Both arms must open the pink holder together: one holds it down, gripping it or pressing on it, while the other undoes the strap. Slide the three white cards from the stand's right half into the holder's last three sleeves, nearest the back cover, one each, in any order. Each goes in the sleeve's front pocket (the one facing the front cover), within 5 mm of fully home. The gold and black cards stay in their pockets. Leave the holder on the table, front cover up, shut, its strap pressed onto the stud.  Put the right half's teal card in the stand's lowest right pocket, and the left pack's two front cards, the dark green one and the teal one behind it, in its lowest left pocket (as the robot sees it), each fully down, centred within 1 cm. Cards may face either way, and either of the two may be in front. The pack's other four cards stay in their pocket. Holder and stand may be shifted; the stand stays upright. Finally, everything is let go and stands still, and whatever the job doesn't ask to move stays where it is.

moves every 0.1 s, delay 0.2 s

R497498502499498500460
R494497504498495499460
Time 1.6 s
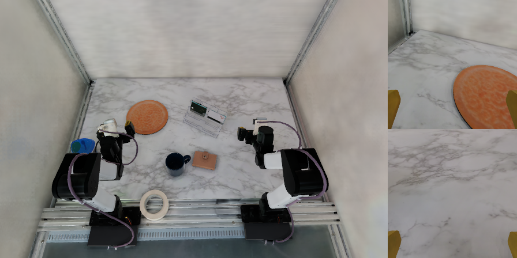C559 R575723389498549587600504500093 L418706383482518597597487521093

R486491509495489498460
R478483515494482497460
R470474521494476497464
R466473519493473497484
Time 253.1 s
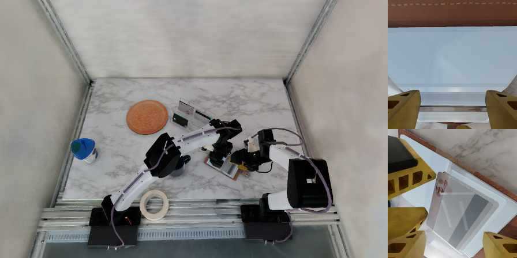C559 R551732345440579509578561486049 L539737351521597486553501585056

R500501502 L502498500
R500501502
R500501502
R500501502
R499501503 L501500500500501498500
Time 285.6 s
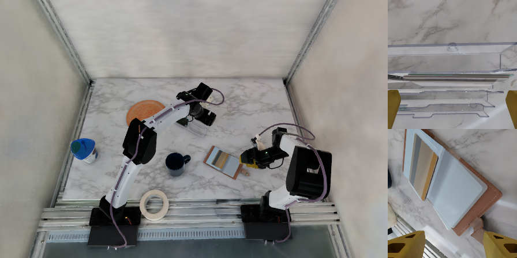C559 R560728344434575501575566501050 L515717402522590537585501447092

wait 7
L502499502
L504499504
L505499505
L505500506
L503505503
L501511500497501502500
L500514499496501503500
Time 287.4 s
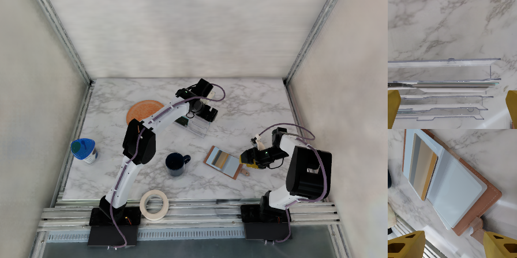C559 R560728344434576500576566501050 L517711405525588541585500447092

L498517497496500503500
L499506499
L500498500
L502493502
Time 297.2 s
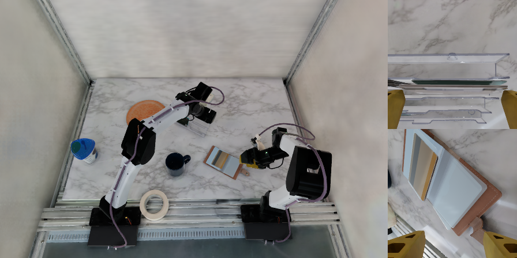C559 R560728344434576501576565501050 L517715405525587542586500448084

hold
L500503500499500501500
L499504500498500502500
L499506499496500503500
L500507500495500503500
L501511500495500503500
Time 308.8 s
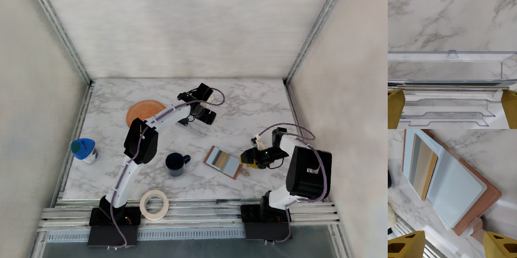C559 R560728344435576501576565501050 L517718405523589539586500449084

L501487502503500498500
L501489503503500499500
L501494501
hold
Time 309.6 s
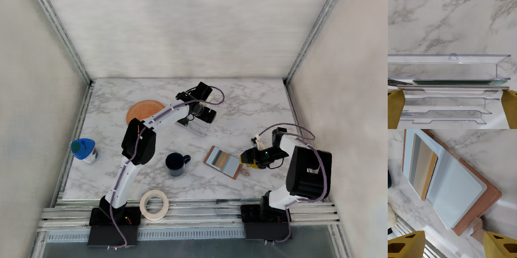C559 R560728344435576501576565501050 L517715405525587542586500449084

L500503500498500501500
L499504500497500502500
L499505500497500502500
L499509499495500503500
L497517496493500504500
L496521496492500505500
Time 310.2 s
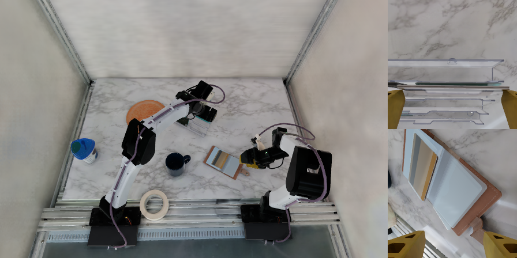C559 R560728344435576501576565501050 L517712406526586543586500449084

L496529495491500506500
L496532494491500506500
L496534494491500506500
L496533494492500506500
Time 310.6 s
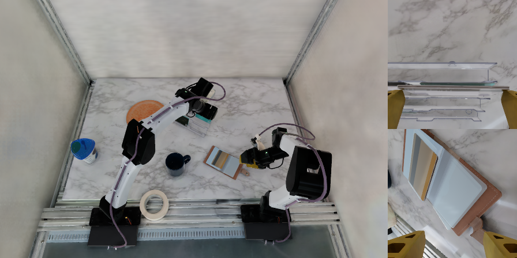C559 R560728344435576501576565501050 L518709406526586543586500449084

L496532495492500505500
L497531496493500505500
L497530496493500505500
L497528496493500504500
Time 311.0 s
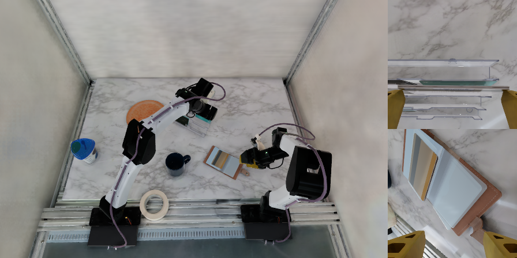C559 R560728344435576501576565501050 L517710406525587542586500449084

L497519497495500503500
L499507498
hold
L501496501
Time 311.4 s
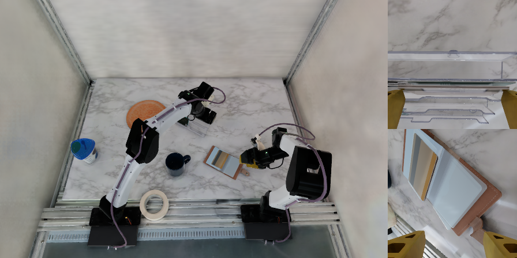C559 R560728344435576501576565501050 L516718404520591537586501449084

hold
hold
hold
L500500500500500499506
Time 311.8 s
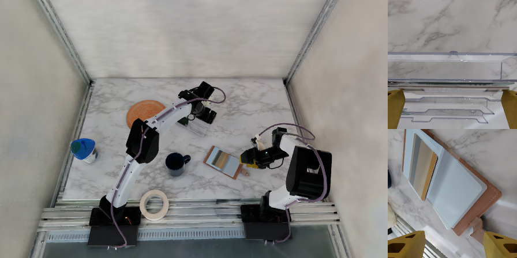C559 R560728344435576501576565501050 L516717405521591537586501449084

L500500500500500499506
hold
hold
hold
hold
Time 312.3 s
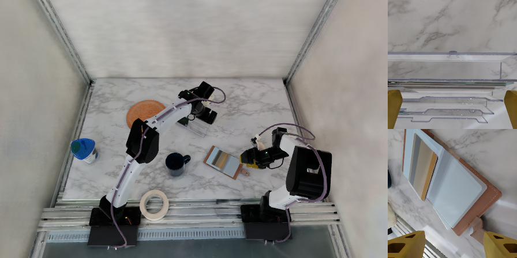C559 R560728344435576501576565501050 L517717405521591537586501449089

hold
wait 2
L501498501
L501496501
L501496501
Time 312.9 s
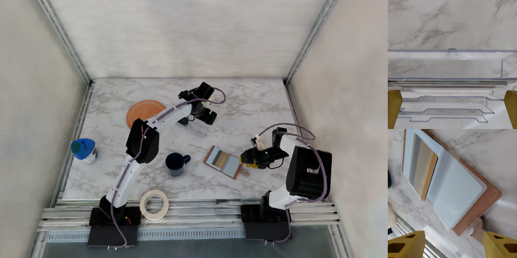C559 R560728344435576501576565501050 L516718404521591536586501449089

L501497501
L500497501
L500497500
L500497500
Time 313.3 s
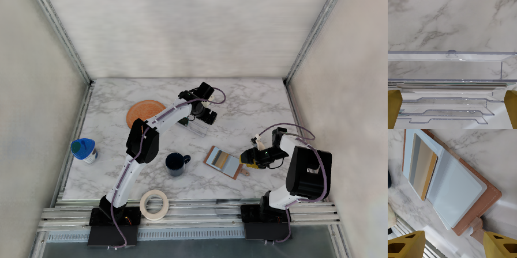C559 R560728344435576501576565501050 L517718404521590537586501449089

L500497500
L500497500
L500497500
L500497500
L500497500
L500497500
L500497500
L500498500
L500497500
L500498500
L500498501
L500498500
L500498500
L500498500
L499498501
L499497501
L499496501
L499496500
L500496500
L500496500
L500497500
L500497500
L500497500
L500497500
L500498500
L500498500
L500498500
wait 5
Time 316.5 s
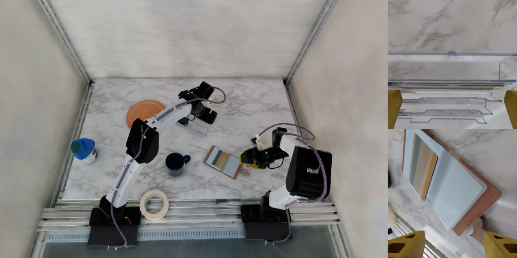C559 R560728344435576501576565501050 L517717405521590537586501449089

L500500500500500500492
L500500500500500500492
L500500500500500500495
hold
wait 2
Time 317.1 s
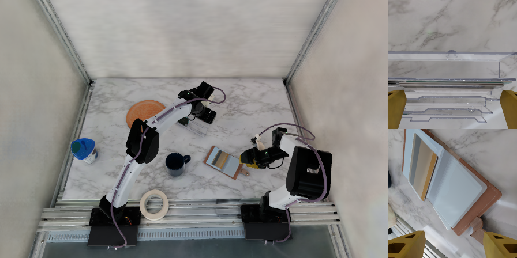C559 R560728344435576501576565501050 L517717404521590537586501449082

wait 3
L501498501
L501495502
L501495502502500499500
L500499500503500499500
L498504498503500499500
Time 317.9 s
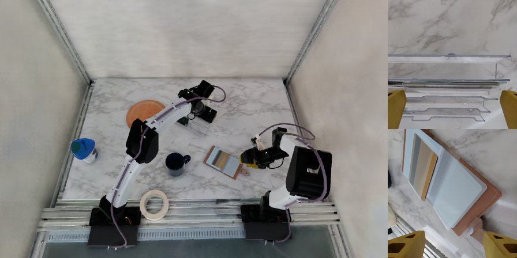C559 R560728344435576501576565501050 L517714405523589539586500449082

L499504500505500498500
L502503503505500497500
L503504505504500498500
L503505505503500499500
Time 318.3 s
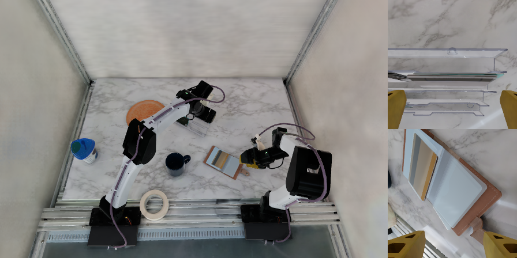C559 R560728344435576501576565501050 L516713403524589539586500449082

L502507504
L501507503
L500507503
L500506501
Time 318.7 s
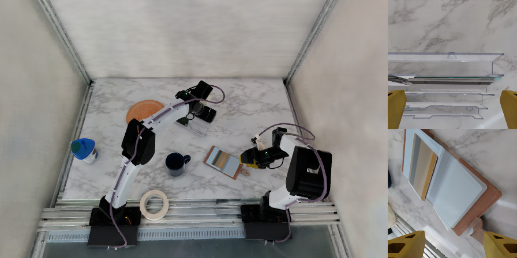C559 R560728344435576501576565501050 L517713405525588541586500449082

L500504501
L499503501
L498503501
L498503500
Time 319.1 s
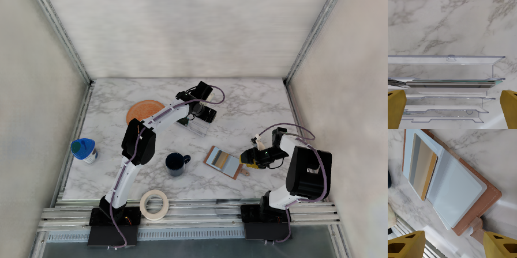C559 R560728344435576501576565501050 L517714405526587542586500449082

L498503500
L498503500
L499503500
L499503500
L500502500
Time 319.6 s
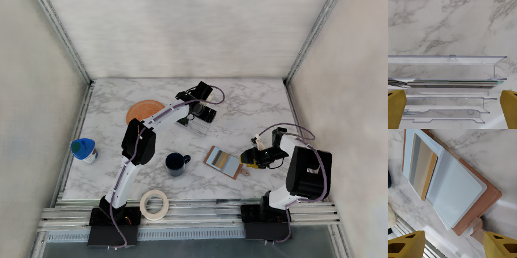C559 R560728344435576501576565501050 L517714405525587542586500449082

L500502500
L500502499
L500502499
L500502500
L499502500
L499502500
L500502499
hold
L500502499
L499503499498500501508
L499505499497500501508
L499506498496500502505
L500507498496500502500
L500509498495500503500
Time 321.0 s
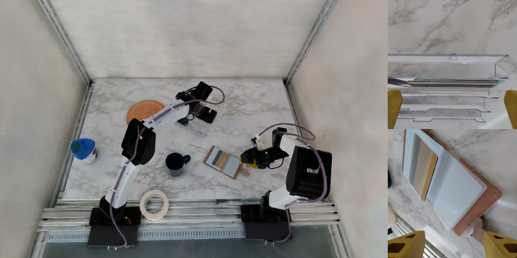C559 R560728344435576501576565501050 L516714405524588542586501449089

L499513497494500503500
L499514496494500503500
L499512496495500502500
L500510497496500501500
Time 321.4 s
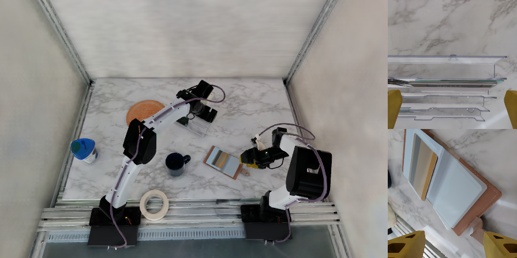C559 R560728344435576501576565501050 L517713405523588540586501449089

L501508498497500501500
L502507498
L502507498
L500505498
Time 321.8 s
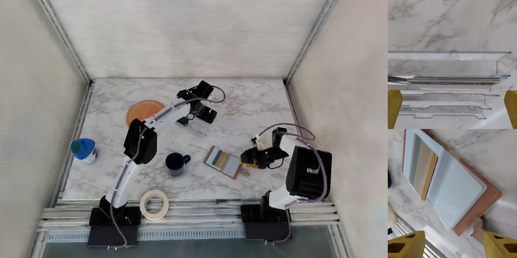C559 R560728344435576501576565501050 L516715405522590539586501449089

L500503498
hold
L502499499
hold
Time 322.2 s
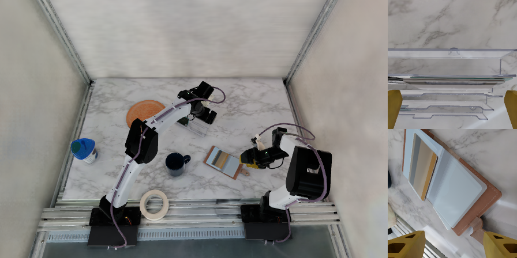C559 R560728344435576501576565501050 L516716404521590537586502449089

L501500501
L502501502
L502502503
L502503503
L501503502
L501502500
hold
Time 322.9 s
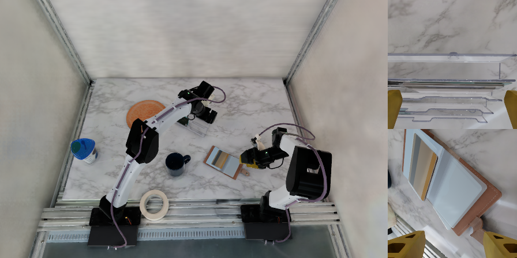C559 R560728344435576501576565501050 L517717405521590538586501449089

hold
hold
L500502500
L500502500500501500500
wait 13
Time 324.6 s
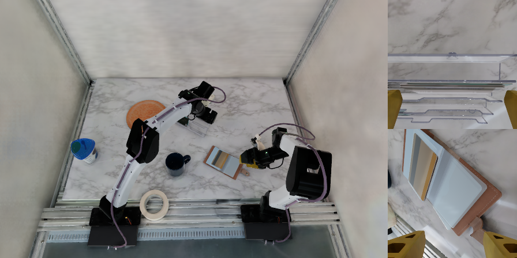C559 R560728344435576501576565501050 L517717405521591537586501448089

hold
hold
hold
hold
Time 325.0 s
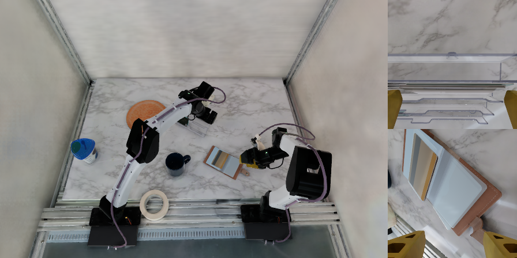C559 R560728344435576501576565501050 L517717405521590537585501448089

hold
L500498500
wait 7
L499498500
hold
hold
hold
hold
L499499500500501500500
L499499500500502500500
hold
hold
hold
hold
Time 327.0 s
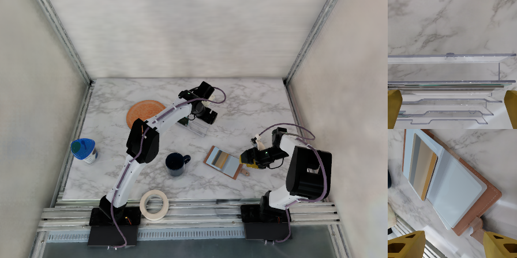C559 R560728344435576501576565501050 L517717405522590537585501447089

hold
hold
hold
hold
